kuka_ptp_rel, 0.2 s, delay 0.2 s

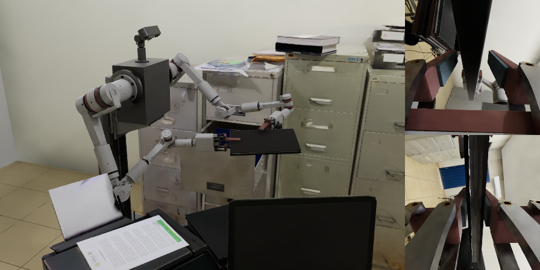R joints 116 -78 -143 -116 -41 55 -26, 501 -53 386, 97 25 7, -3 -14 99, 16. L joints -137 -97 91 -56 -81 102 -12, 593 47 404, -26 -96 -14, -3 -13 99, 46. Camera 902 -1615 1007, -32 88 -34, 94 34 0

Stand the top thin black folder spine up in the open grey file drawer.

R: GRIP(0.0)
L: PTP_REL {A1 -0.01, A2 -0.04, A3 -0.07, A4 0.00, A5 0.12, A6 0.05, A7 0.00}
L: GRIP(0.0)
